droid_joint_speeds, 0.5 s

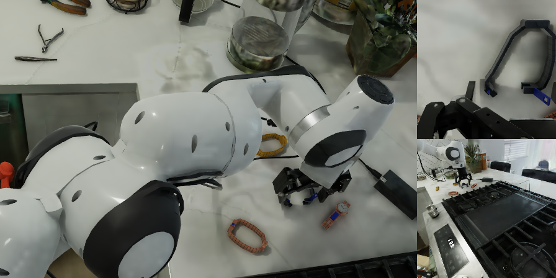R joints 4 44 -23 -72 17 111 110, 724 -147 14, -2 1 -100, 76 -65 -2, 89. Camera 75 -217 869, 56 28 -78, 64 -74 20

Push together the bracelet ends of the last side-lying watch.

[-0.04, 0.07, 0.01, 0.13, 0.00, -0.07, -0.01, 0.29]
